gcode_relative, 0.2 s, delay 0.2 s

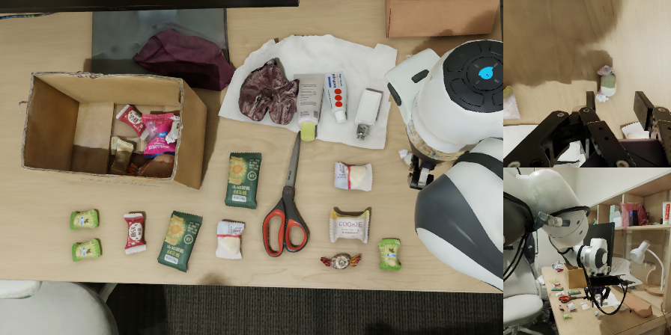R 607 -23 61, 0 0 -100, -92 39 0, 44. Camera 469 132 868, 19 12 -97, -14 -98 -15

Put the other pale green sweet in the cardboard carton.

G91 G1 X0.2 Y0.2 Z-9.2 A0.0 B0.0 C0.2 S44.2
